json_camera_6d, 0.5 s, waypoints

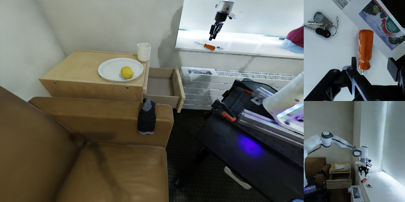R 463 -480 874, -5 70 72, -74 46 -50, 56. Camera 423, 6 -69 -72
{"arm": {"position": [0.463, -0.480, 0.874], "rotation": [0.675, 0.554, -0.487, -0.736, 0.457, -0.499], "gripper": 0.056}}

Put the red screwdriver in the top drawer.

{"arm": {"position": [0.463, -0.438, 0.923], "rotation": [0.661, 0.563, -0.496, -0.749, 0.443, -0.494], "gripper": 0.056}}
